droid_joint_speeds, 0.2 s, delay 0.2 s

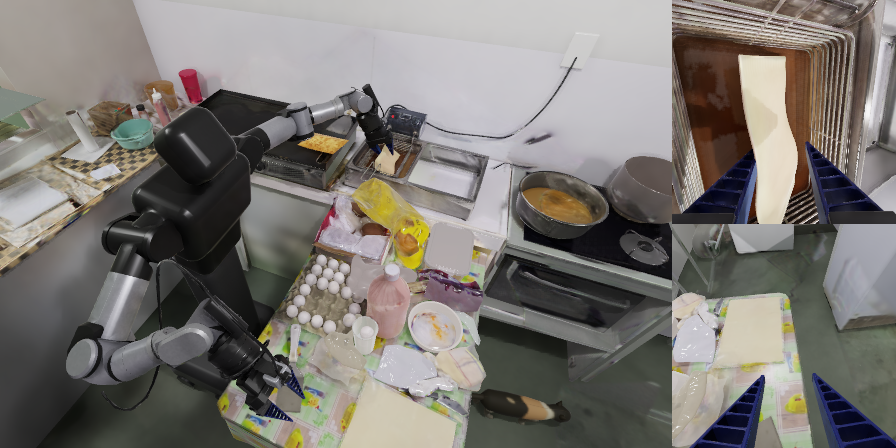R joints -19 -66 -6 -124 -45 76 -51, 486 -376 251, 79 -7 -61, -9 -100 0, 51. L joints -30 84 1 -35 87 70 47, 387 717 207, 49 17 -86, 87 -5 49, 49. Camera 661 -565 1108, -26 64 -72, 93 38 0

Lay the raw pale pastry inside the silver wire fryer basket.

[0.00, 0.00, 0.00, 0.00, 0.00, 0.00, 0.00, 0.51, -0.63, -0.13, -0.62, 0.06, -0.69, 0.27, -0.31, 0.51]
